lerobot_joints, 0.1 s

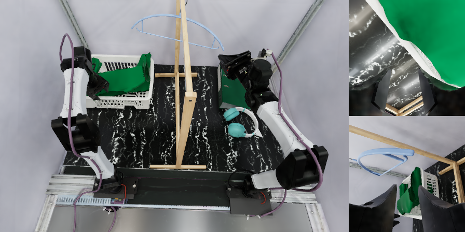R joints 13 84 72 8 -6 66, 457 -148 369, 94 32 -7, 7 -40 -91, 36. L joints 13 104 106 -72 -7 -43, 375 392 213, 31 18 -93, 82 -55 16, 47. Camera -135 45 918, 50 0 -87, 3 -100 2
{"right_j1.pos": 12.7, "right_j2.pos": 83.8, "right_j3.pos": 71.7, "right_j4.pos": 7.8, "right_j5.pos": -6.0, "right_j6.pos": 65.8, "right_grip.pos": 41, "left_j1.pos": 13.1, "left_j2.pos": 103.7, "left_j3.pos": 105.9, "left_j4.pos": -72.3, "left_j5.pos": -6.6, "left_j6.pos": -43.1, "left_grip.pos": 55}

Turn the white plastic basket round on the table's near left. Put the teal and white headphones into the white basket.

{"right_j1.pos": 7.7, "right_j2.pos": 81.9, "right_j3.pos": 67.7, "right_j4.pos": 2.7, "right_j5.pos": -13.7, "right_j6.pos": 55.5, "right_grip.pos": 39, "left_j1.pos": 12.2, "left_j2.pos": 104.2, "left_j3.pos": 103.2, "left_j4.pos": -71.0, "left_j5.pos": -9.2, "left_j6.pos": -55.4, "left_grip.pos": 55}
